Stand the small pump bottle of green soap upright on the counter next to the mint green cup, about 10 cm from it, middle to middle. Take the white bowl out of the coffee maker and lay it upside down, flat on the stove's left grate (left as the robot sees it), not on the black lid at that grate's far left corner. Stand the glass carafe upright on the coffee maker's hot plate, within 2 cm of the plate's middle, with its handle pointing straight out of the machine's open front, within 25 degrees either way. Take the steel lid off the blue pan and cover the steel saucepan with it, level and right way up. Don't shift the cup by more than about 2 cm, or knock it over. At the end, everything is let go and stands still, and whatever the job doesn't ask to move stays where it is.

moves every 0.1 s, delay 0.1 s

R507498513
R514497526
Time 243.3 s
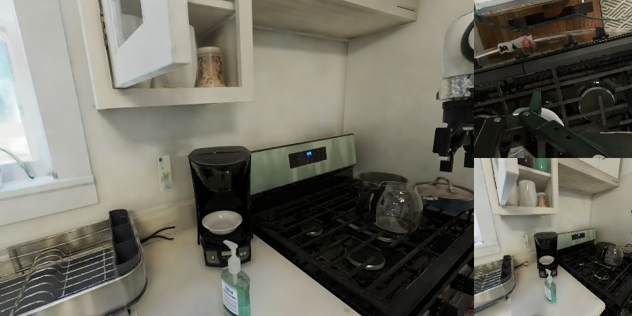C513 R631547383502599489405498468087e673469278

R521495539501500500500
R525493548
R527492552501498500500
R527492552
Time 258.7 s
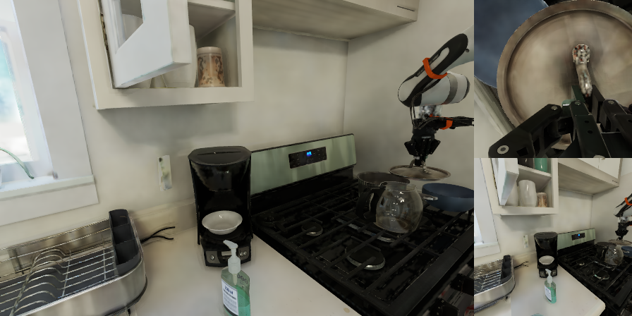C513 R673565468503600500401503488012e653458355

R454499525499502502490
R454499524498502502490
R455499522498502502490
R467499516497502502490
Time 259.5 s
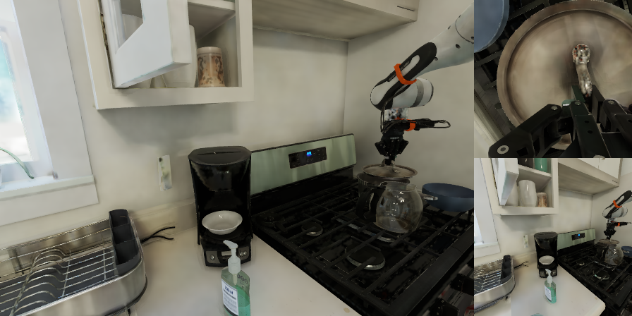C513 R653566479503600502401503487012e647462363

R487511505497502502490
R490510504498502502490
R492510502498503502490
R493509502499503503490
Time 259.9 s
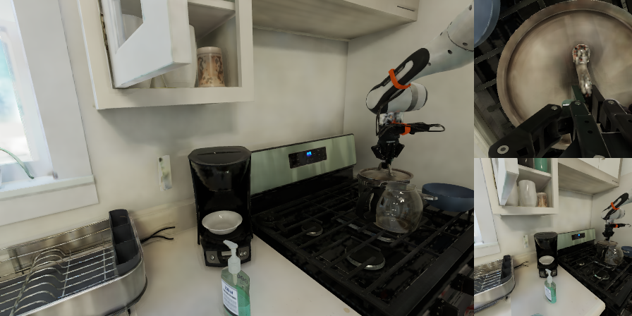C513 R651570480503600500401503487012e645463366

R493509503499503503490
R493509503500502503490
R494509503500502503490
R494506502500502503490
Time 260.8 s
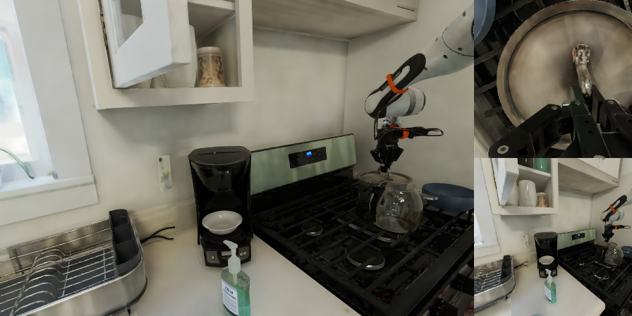C513 R650574480503600499401503488012e645465368

R495501501
R497500501
hold
hold
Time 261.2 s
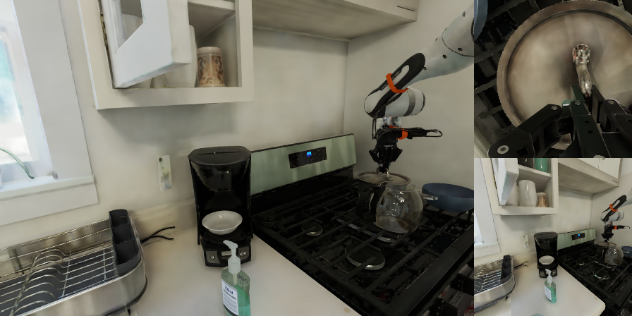C513 R649574480501600499401501489012e645465368

hold
hold
hold
hold
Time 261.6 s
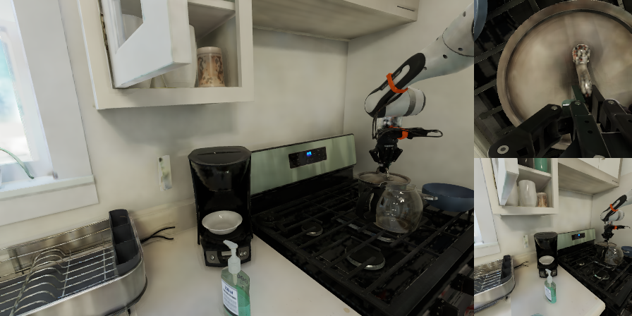C513 R649574480501600499401501490012e645465368

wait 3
R500501499500500499530
R500501499500500500530
R500500499500499500529
R500502498499499500519
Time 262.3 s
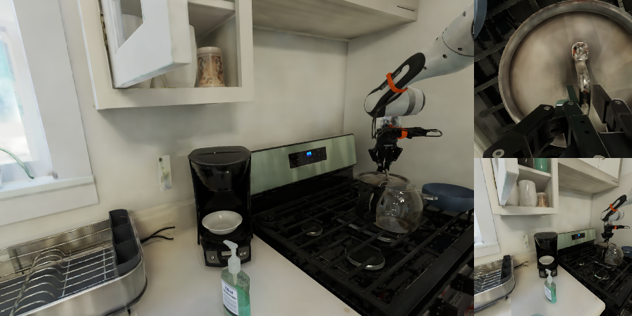C513 R649574481501600500401501490028e645465368

R501503497499499500510
R501503497
R501503497
R501503497
R501502497
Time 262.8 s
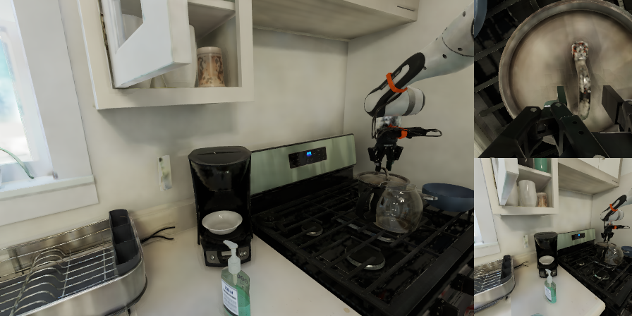C513 R649574481501600500401501490042e645465368

R500501497
R500500497
R500500498
R500500498
R500499498
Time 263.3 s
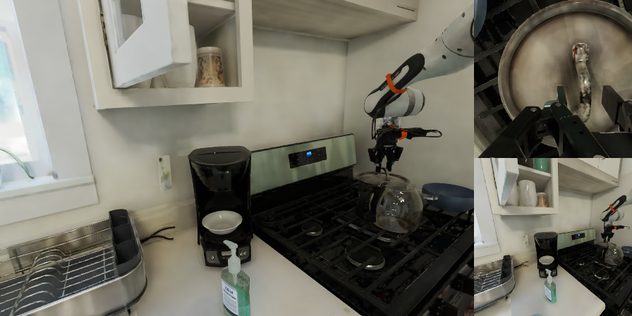C513 R649574481501600499401501490042e645465368

R500499498
hold
hold
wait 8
R500476499500500500540
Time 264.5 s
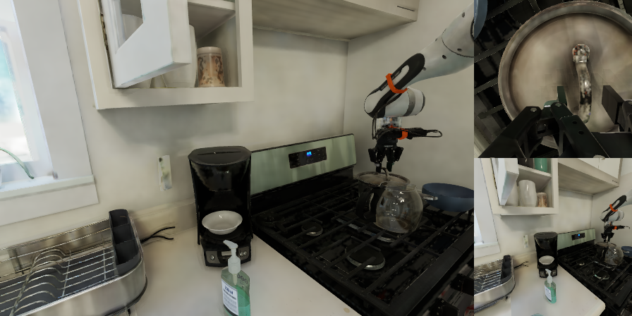C513 R649574480501600499401501489042e645465368

R500453499500500500540
R491438492500500499540
R483432486501501499532
R474451478501501498523
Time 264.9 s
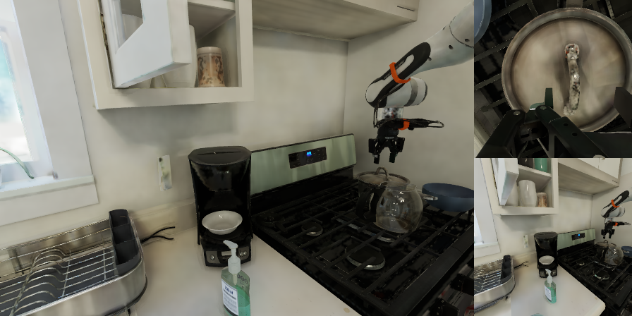C513 R647563479499600498401499488070e646462364

R466472473500502497514
R463491469500503497500
R474502476500503497500
R475504476500503497500
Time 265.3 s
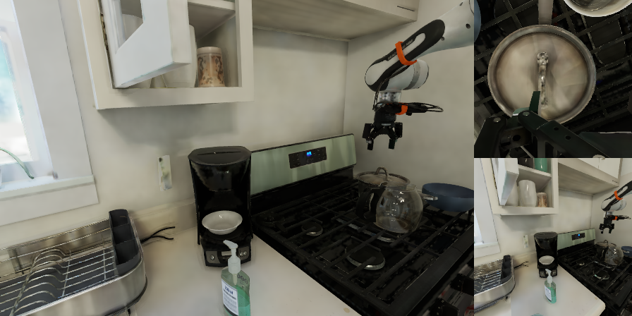C513 R637552471498600498401498487088e647458355

R475502476501503497500
R470500474502502497500
R476499480502502498500
R474499479503502498500
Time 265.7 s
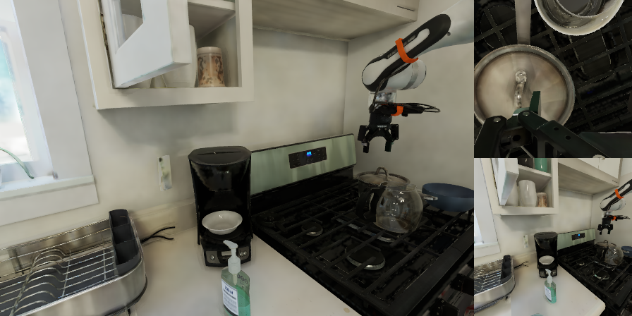C513 R629552463499600496401499486088e648456349

R473500478503501499500
R469501475503501499500
R476501483504501499500
R475501482504500499500
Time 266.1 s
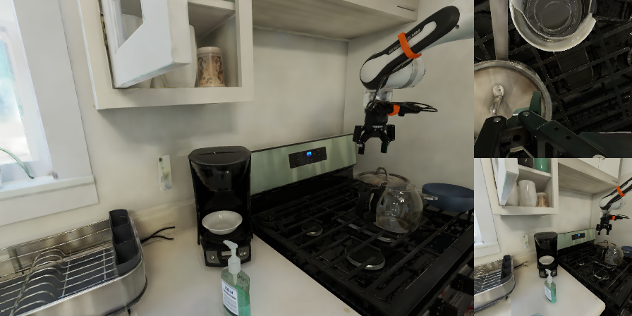C513 R620551455498600495401498484088e648454344

R473501481504500500500
R468501478504499500500
R474501484504500500500
R472501483504499500500
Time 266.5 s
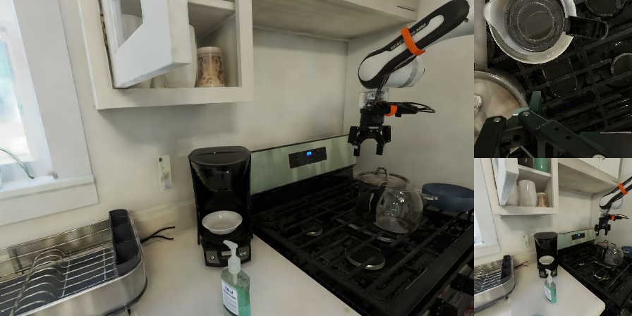C513 R612551447498600495402497480088e649453339

R471502481504499501500
R467502478504498502500
R473502484504499502500
R471502482503499502500
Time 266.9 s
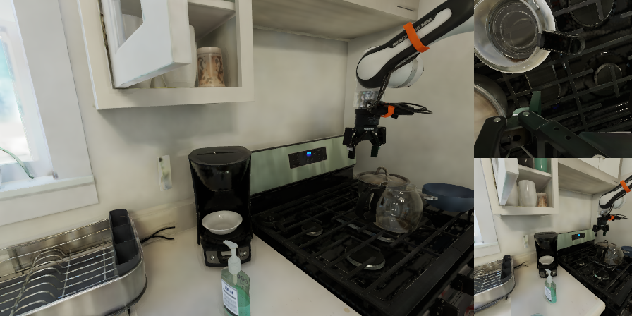C513 R603551440497600496403496475088e650452335

R468501481503498503500
R462502477503498504500
R468502483503499504500
R467502482502499504500
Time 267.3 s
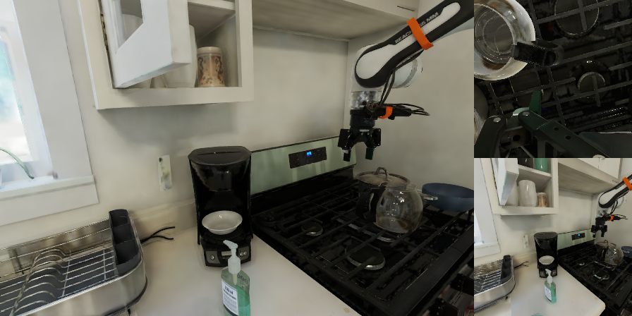C513 R595551432496600496405495469088e651452331

R466501480502499504500
R461501477502498505500
R468501483502500504500
R467501482502499505500
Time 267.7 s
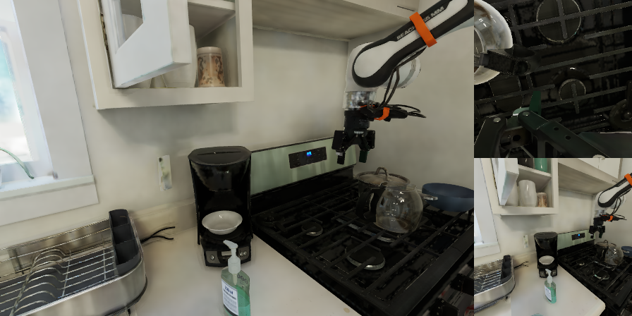C513 R587551425494600496407493464088e652451328

R465501480502499505500
R460501477502498505500
R467501482502499505500
R466501481502499505500
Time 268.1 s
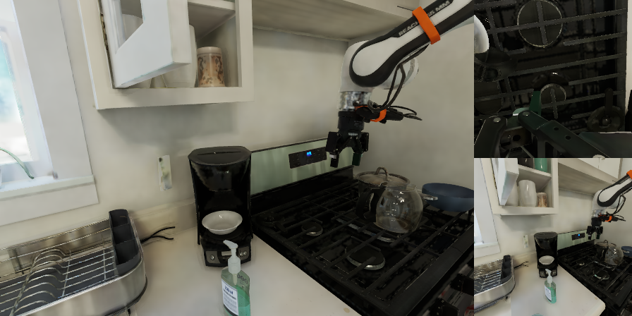C513 R578552417492600495409491459088e652451326

R465501480502499505500
R460501477501498505500
R467501482501499504500
R466501481501499505500
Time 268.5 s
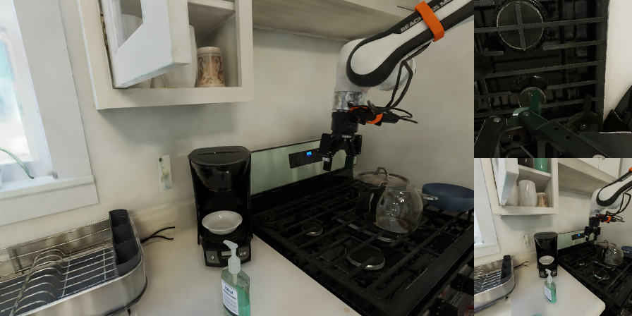C513 R569552409490599495412489453088e652451325

R464501480501499505500
R459501476501498505500
R466500482501499505500
R465501481501499505500
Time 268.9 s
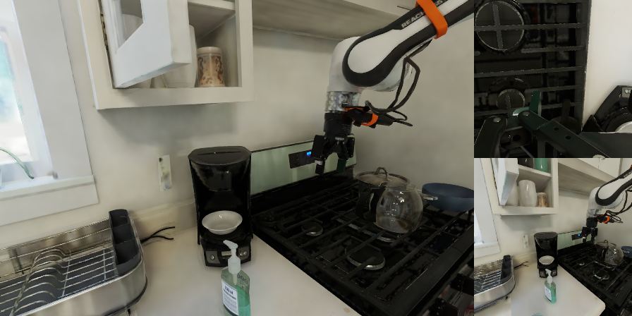C513 R561552402488599494416486448088e651451324

R463501481501499505500
R458502477501498505500
R465502483501500504500
R463503482500500504500
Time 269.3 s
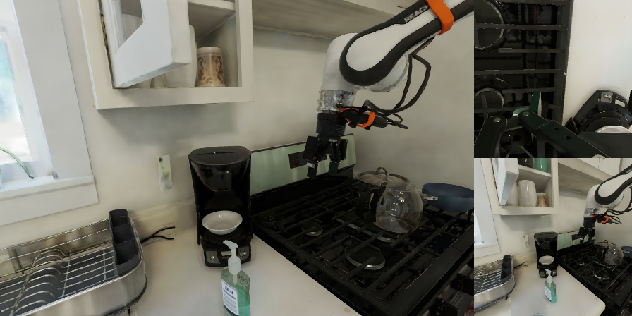C513 R552551394485599494419485443088e651451324

R460504481500499505500
R454504478500498505500
R461504484500499504500
R459504483499499504500
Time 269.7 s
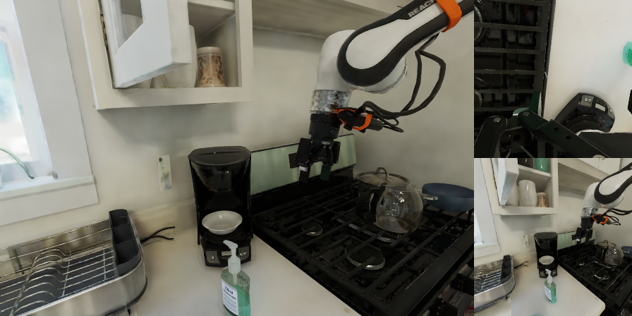C513 R545551386483598494423483439088e650451323

R455503482499499505500
R450502479499498505500
R457502484499499505500
R456502483498499504500
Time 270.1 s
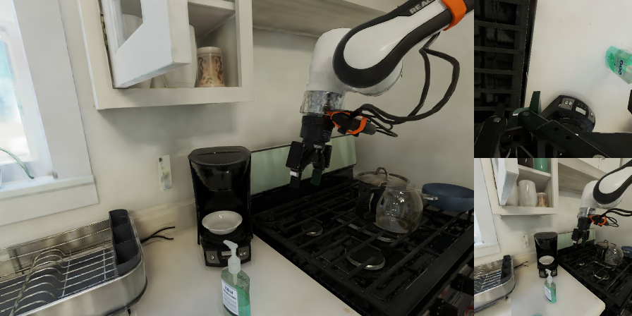C513 R536552379481598493427481434088e647452324

R454502482498498505500
R449502478498498505500
R456502483499499504500
R454503482499499504500
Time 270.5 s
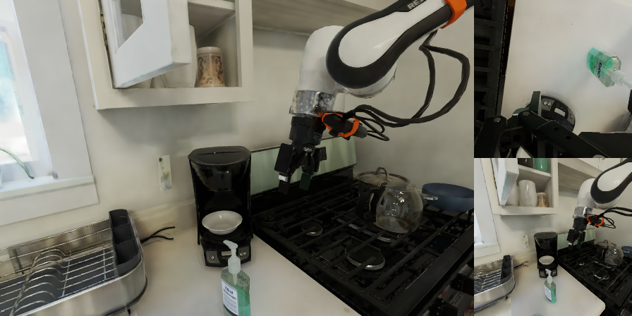C513 R528552372479597491431479430088e644452325

R452503480498498504500
R450503478498498505500
R456503483498499504500
R458503485498500504500
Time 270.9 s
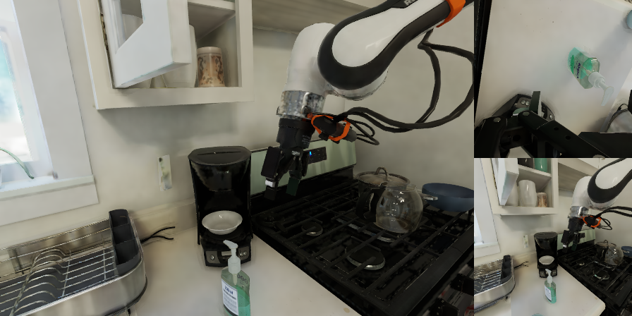C513 R519552364478597490436478426088e640452327

R462503487498500504500
R464502489498501504500
R466503490498501503500
R469502492498502503500
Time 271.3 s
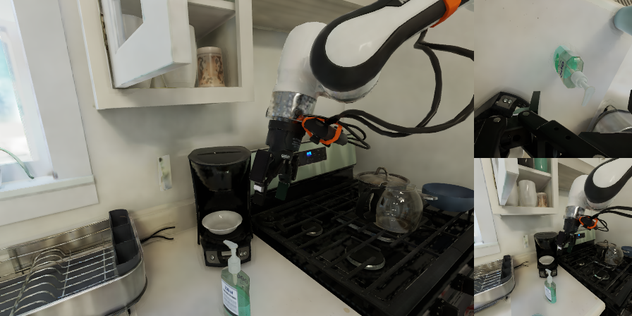C513 R513552359476597489439476424088e637453328

R471503494499502503500
R473503495499502503500
R475503495499502503500
R475503496499503502500
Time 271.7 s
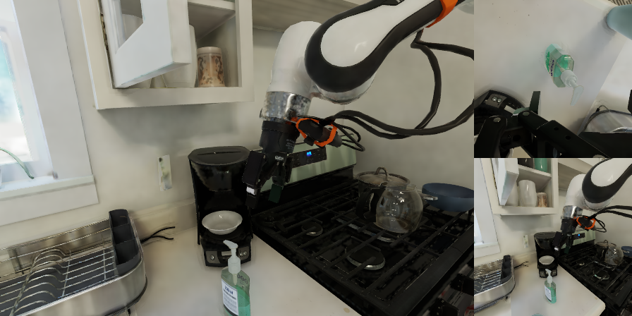C513 R509552357476596488441475423088e635454329

R475503496499503502500
R477503498499503502500
R480503500499503502500
R482503502499503502500
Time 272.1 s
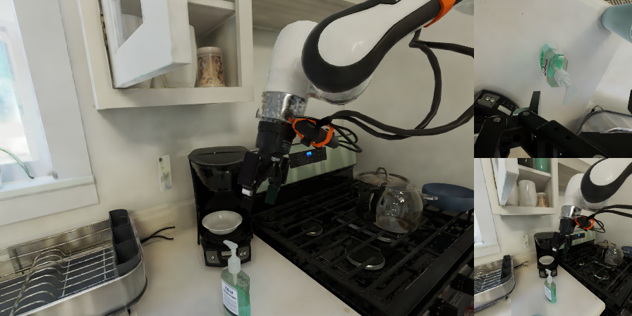C513 R507552355475596487442475422088e634454330

R483503502499504502500
R483503502500504502500
R484503502500504502500
R486503502
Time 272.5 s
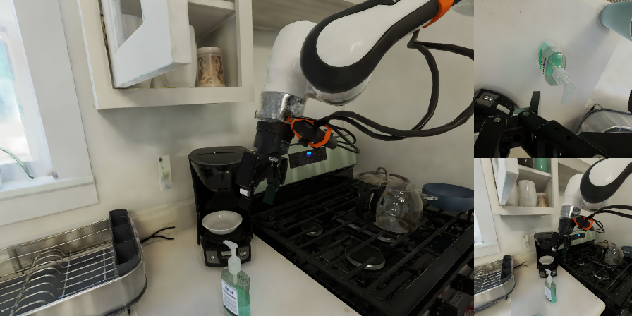C513 R506552355474596487442474423088e633454330

R491503502
R495501503
R499500503
R501499503
